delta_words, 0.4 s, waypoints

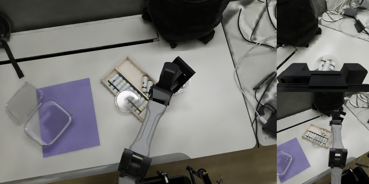R 156 992 340, 50 66 57, 70 9 -71, 39. Camera 1089, 0 96 28, 100 0 0

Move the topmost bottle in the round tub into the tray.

R right 3 down 34 away 2 tipnear 1 open 1
